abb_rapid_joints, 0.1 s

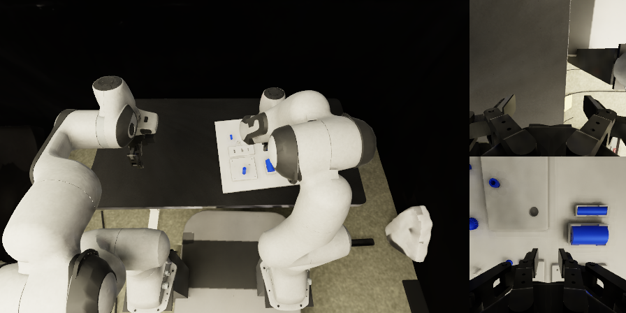R joints 7 9 -1 -141 -1 150 46, 483 -206 94, 1 -1 -100, -100 -10 -1, 27. L joints -1 -40 1 -154 1 112 44, 324 250 297, -4 1 -100, -100 0 4, 85. Camera -182 -46 1140, 50 -2 -86, -3 -100 1
T_ROB_R: MoveAbsJ [6.7,8.8,-1.1,-140.9,-1.1,150.1,45.8], vmax, fine, tool0;
T_ROB_R: g_MoveTo 27.0;
T_ROB_L: MoveAbsJ [-0.5,-39.7,0.5,-153.6,0.6,111.6,44.4], vmax, fine, tool0;
T_ROB_L: g_MoveTo 84.9;

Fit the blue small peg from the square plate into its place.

T_ROB_R: MoveAbsJ [3.3,14.6,-2.3,-133.0,0.4,147.7,39.8], vmax, fine, tool0;
